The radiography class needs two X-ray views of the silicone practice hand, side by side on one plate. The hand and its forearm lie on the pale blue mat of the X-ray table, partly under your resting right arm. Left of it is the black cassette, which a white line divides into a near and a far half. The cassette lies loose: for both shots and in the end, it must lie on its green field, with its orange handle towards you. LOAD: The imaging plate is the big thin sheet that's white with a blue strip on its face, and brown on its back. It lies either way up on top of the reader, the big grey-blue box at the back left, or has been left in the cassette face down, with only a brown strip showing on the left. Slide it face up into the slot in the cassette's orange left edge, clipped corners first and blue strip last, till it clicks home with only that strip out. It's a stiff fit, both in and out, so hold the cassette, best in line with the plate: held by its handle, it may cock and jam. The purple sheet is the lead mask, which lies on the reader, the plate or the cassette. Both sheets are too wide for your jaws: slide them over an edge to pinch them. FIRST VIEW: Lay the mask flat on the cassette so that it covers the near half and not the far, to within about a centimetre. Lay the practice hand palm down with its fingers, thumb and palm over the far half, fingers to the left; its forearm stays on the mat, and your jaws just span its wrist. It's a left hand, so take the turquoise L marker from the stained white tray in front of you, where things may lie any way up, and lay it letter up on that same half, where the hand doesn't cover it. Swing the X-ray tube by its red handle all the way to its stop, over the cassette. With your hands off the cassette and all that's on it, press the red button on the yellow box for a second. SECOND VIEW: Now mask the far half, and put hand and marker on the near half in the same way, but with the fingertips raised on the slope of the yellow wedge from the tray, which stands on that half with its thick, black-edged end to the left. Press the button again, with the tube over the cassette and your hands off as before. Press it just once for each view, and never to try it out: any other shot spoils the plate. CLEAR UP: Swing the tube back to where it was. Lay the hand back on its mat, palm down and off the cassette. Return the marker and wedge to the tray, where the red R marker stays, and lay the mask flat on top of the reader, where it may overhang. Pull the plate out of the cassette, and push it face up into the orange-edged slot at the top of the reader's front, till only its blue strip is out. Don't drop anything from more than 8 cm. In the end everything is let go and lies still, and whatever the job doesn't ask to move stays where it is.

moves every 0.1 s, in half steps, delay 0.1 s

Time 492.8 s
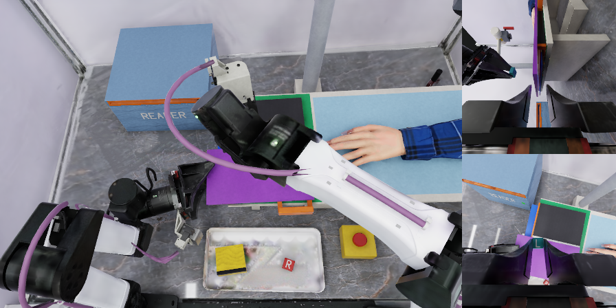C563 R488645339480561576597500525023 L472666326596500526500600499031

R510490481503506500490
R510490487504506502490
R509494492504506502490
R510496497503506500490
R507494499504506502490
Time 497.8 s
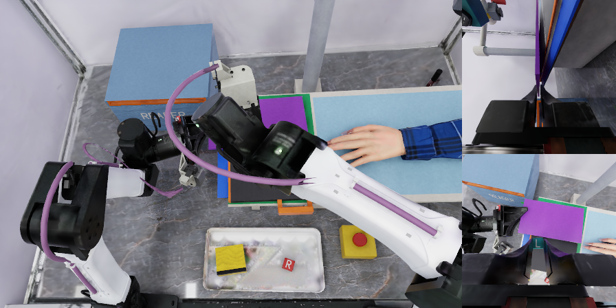C563 R489643337482560578598501521023 L472665358596502528499600495004

L492482515514500498496
L492484512510500499496
L492488512510500499496
L492492512507500499496
L492498512507500499496
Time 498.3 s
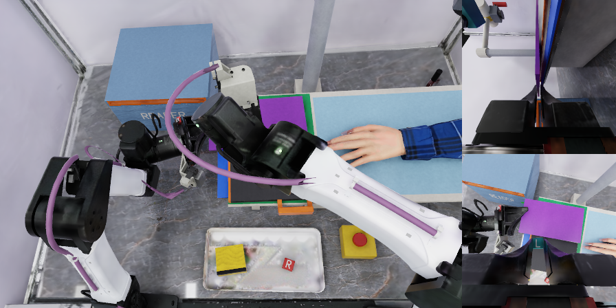C563 R489643336482560578598501522023 L473665358596501527500600499004

L492502512
L492500512
L491500511
L491500511
L491500511
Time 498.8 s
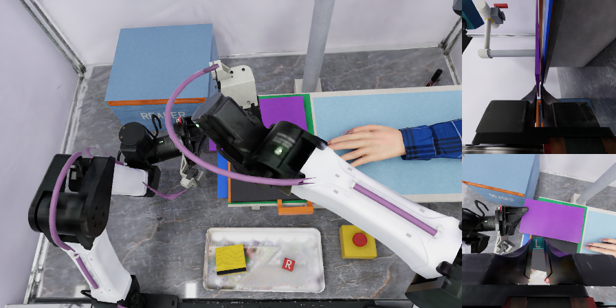C563 R489643336482560578598501522023 L473666358596500527500600500004

L491500511
L491500511
L491500511
L491500511
L491500511
L491478511496498501496
L491458508493500501496
L485446513497500500496
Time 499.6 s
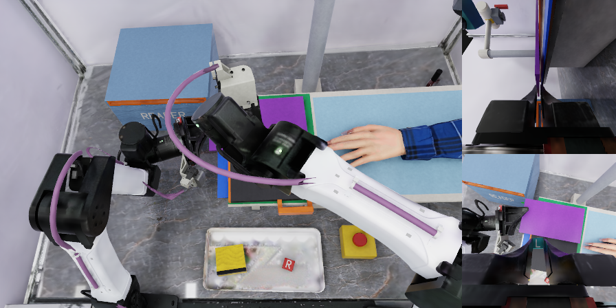C563 R489643336482560578598501522023 L473666358597500526500600499004

L479436518504502499496
L480454520510500499496
L485468516514500498496
L494474508517502498496
L497478505517502498496
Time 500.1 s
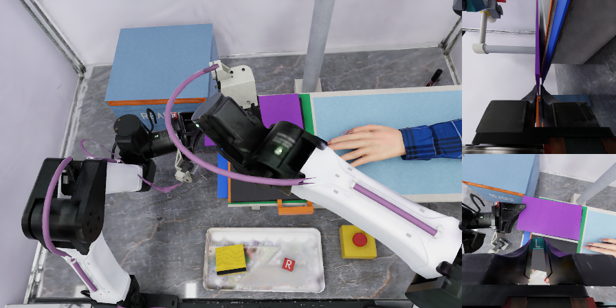C563 R489643336482560578598501522023 L470665360596502527499600495004

L497480505514502498496
L497484505513502500496
L497488505510502499496
L497494505510502499496
L497498505507502499496
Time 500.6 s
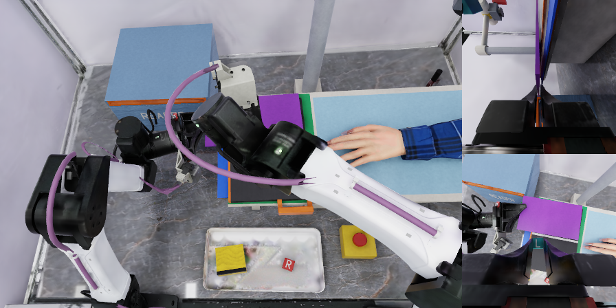C563 R489643336482560578598501522023 L470665360596501527500600499004

L495502504
L495500504
L495500504
L495500504
L495500504
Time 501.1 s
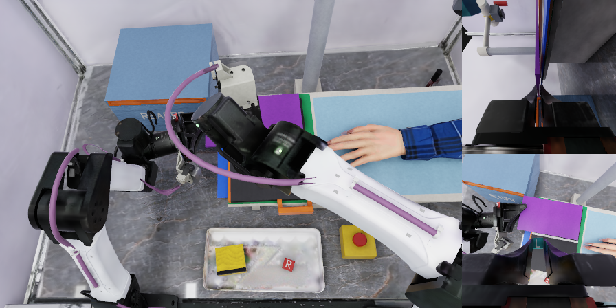C563 R489643336482560578598501522023 L470666360596500527500600500004

L495500504
L495500504
L495500504
L495500504
R493530504503500503490 L495500504500500500532
R487558509505500506490 L495500504500500500532
R490580506503500503490 L495498504500500500528
R497572503 L497484503
R494538502505498506490 L484476493508504501500
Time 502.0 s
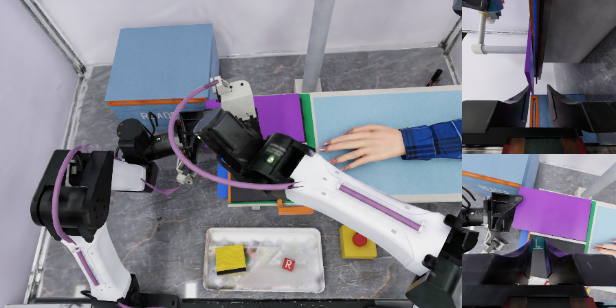C563 R489657337484562576598499522023 L470669361596501527500600496035

R496524501507498508490 L471476485508506501500
R498502501505500506490 L473478487508506501500
R498488501505500506490 L471476485508502501500
R500478500505500506490 L477476483508502501500
R502480499504500505490 L477476483507500499500
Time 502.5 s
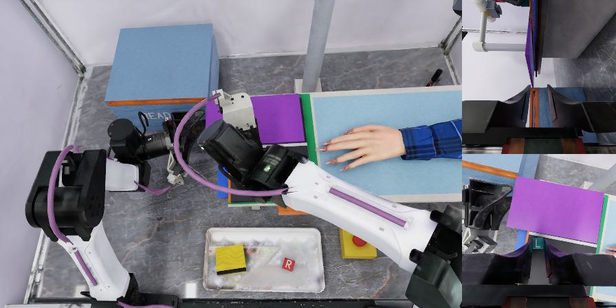C563 R488663337483562577598500522023 L464669361596501526500600497035

R503482497 L479478484507500499500
R503488497 L488480486507502499500
R503494497 L498478486507502499500
R503498497 L502478487507502499500
R503506497 L504480489506502500500
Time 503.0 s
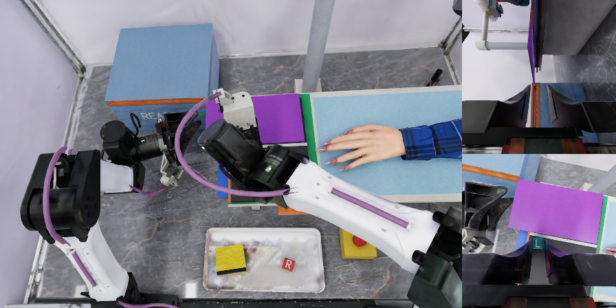C563 R488662337482561578598501522023 L461668360596501527500600498035

R505512496 L504480489
R505512496 L504480489
R505506496 L502482490
R503508497 L502488493
R503508497
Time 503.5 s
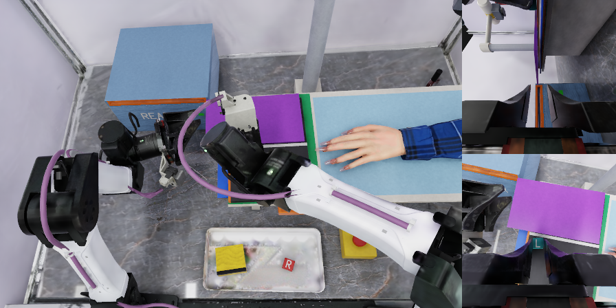C563 R488663337482560578598502522023 L461665359597500526500600501035

R503508497
R505508496 L501504502
R505506496
R505508496
R503508497
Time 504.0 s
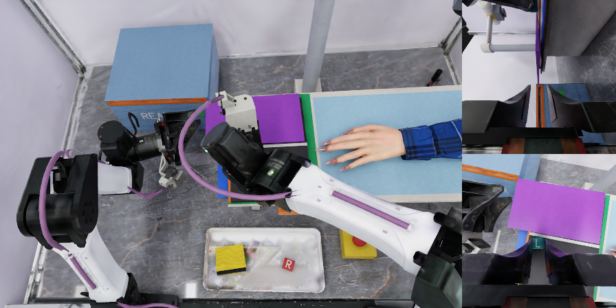C563 R488663337481559578598502522023 L461666359597500526500600500035

R503508497
R503508497
R503506497
R503506497
R503506497
R504506499
R503506497
R503506497
R503506497
R503506497
R503506497
R503506497
R504506499
R504506499
R504506499
R504506499
R503506497
R503506497497500497515 L490506479476482494540
R503506497497500497515 L478512459452466491540
R503506497497500497513 L473514431436454487534
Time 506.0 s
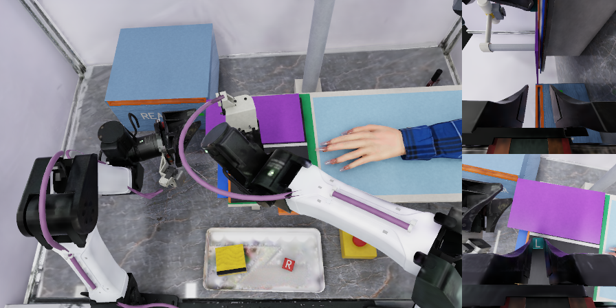C563 R490664336483561577598500522035 L460668357595502531501600492074

R495496504 L471500420433450486507
R494470505503500503500 L475500421433450486500
R498452501500500500500 L479518420429448485500
R494426502500494500500 L482536421424448486500
R485406505503490503500 L482548418422448486500
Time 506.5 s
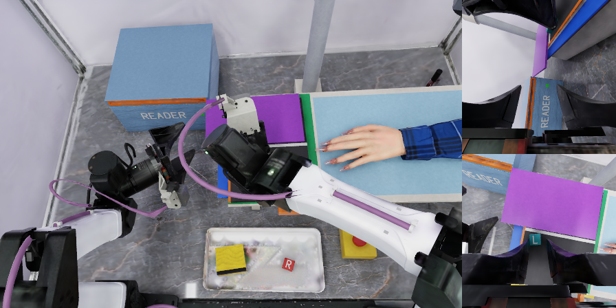C563 R491662335485564576598497522036 L457663341584509554513592464080

R515410508500470500500 L480558422419446485500
R552426511498452494500 L477572425415446486500
R598442510494438487500 L477584427412446486500
R635438516497434487500 L474592430411444489500
R638438508501426489500 L477580433416442491500
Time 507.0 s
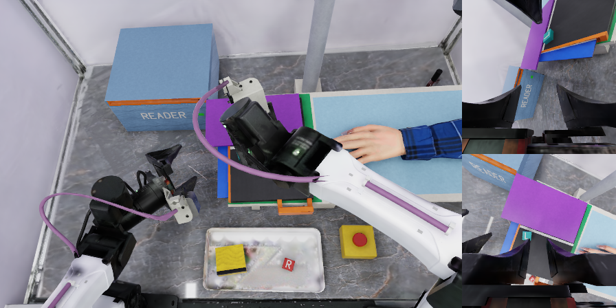C563 R504653338475569568591492542036 L458667327570526566531573439080

R631452499501420489500 L478558437421442491500
R623468489500414487500 L479530444430440492500
R619478485500412487500 L478518450437436491500
R619480479502410490500 L485512449441434490500
R618478472505410493500 L491508450444432490500
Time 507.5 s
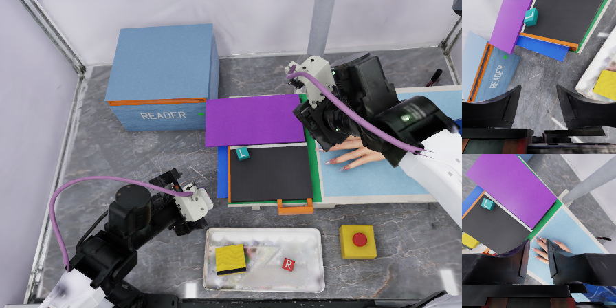C563 R535649340459575552568486572036 L459673315553553566550544425080

R615474468510412499500 L497506450450428488500
R612466467517414501500 L502504453454424487500
R609466470525418505500 L508510445459418483500
R606476473529418506500 L513510441463414479500
R598506479529428506500 L516512436469410474500
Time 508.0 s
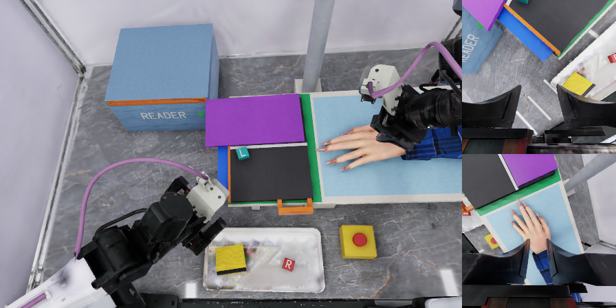C563 R564648336447577536534480592036 L464675302534571561573521435080

R590526486529434506500 L518518435471406469500
R547516494523452509500 L518528435474402470500
R509500495519464510500 L519532436475402471500
R482490497513478512500 L527534442479404479500
R475484498509486513500 L534534447480406483500
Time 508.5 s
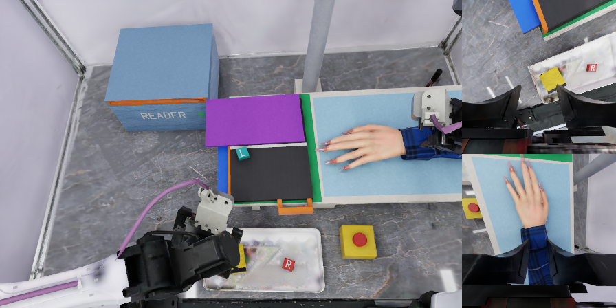C563 R579653335441575529510471595036 L470682286514581556596504471080

R477484501507492515500 L544532459484414490500
R479486500505494515500 L549530465485424495500
R482486500503498513500 L533518483492444494500
R487490500501500510500 L515506490495464494500
R493492501501500507500 L495498497499478496500
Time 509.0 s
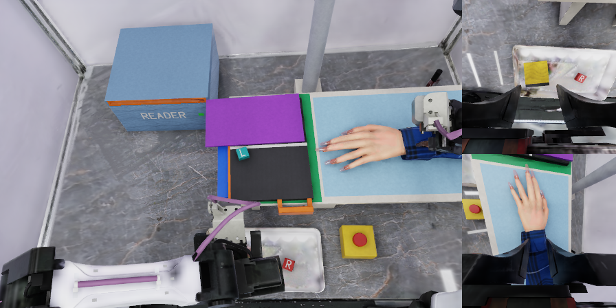C563 R576652335436571529508469595036 L479688279495586550600501508080

R498496501 L493494498500486497500
L494494500502490499500
L496494501502494499500
L496494501
L498496501
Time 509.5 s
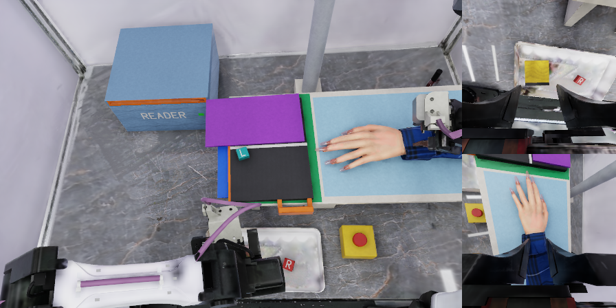C563 R575651335434570529508469595036 L479688278493587550599500513080

hold
hold
hold
hold
hold
hold
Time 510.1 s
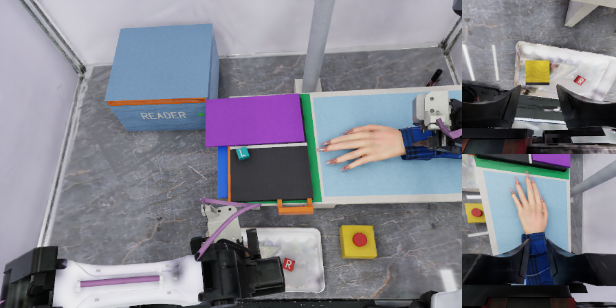C563 R575651335434570529508469595036 L479687278493587550599500514080

hold
hold
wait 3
R502500499499502498540 L503514503502502499500
R502500499499502498540 L507528505502502496500
R502500499499502498534 L505540506
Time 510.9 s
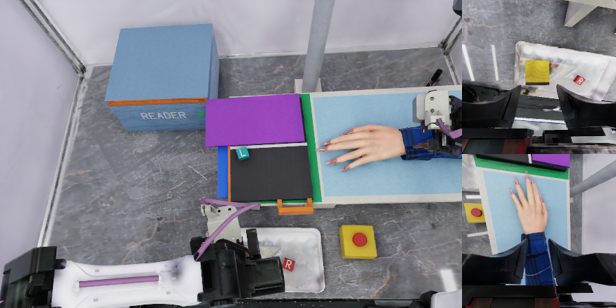C563 R575651335434570529508469595074 L479687278494587550599499514080

R500500500499500498507 L498548504
L494542502
L494540502
L494540502
L490542503501502507500
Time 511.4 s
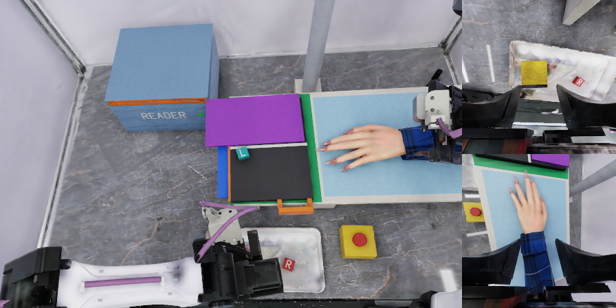C563 R575651335435570529508468594079 L480691278498586550599495513080

L486542502501502510500
L483542502499502511500
L482542500499502511500
L479540500499502511500
L482538497498502510500
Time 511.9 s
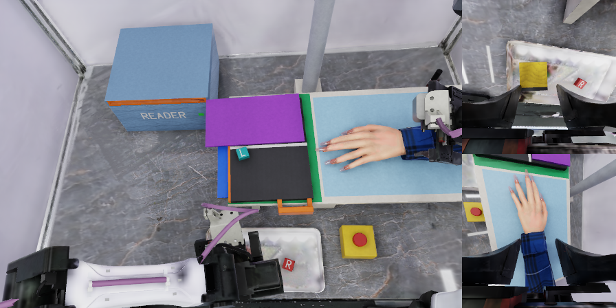C563 R576651335435570529508469595079 L480694279497586552599495513080

L480538496496502511500
L481536493495500510500
L482536492495500510500
L482536492495500510500
L481536493494500511500
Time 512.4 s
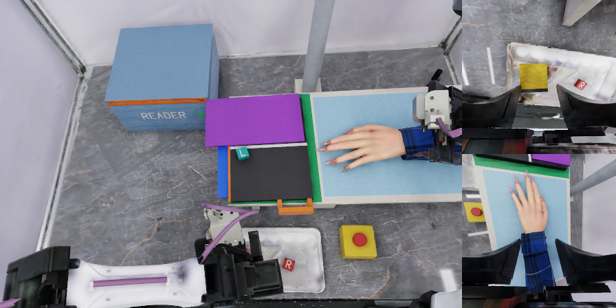C563 R576651335435570529508469595079 L480694280497584553599496512080

L482534492492500509500
L484532487491500508500
L484532485491500508500
L484532485490500506500
L488516489489500509500
L489500494488500510500
L491494492489498509500
L493486492490498506500
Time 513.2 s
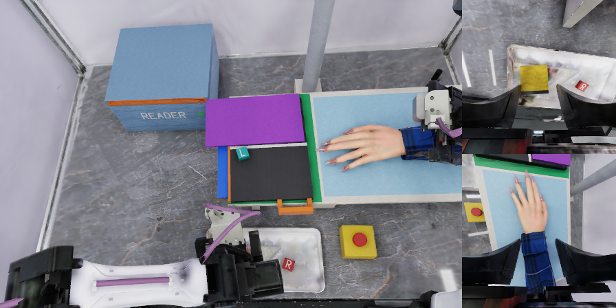C563 R576651335435570529508469595079 L480694280496585553599498511080

L489488491493498504500
L484494487494498502500
L484498487496498501500
L487498488
L488500489
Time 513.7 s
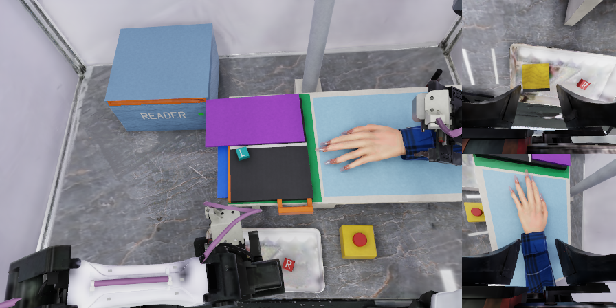C563 R576651335435570529508469595080 L479693280495585552599499511080

L487502490494498502500
L487504490494498502500
L487504490494498502500
L491506492
L492508494496498501500
L496514495
